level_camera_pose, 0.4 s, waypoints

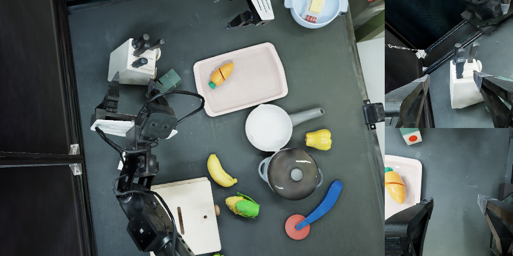R 70 670 334, -59 79 -17, -34 -6 94, 60. L -111 573 148, -5 25 97, 85 52 -9, 60. Camera 776, 0 99 10, 100 0 0
R517668334441579483466494594060 L472643287495525597585552491060

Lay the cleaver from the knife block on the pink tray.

L473651295496527596586551489060
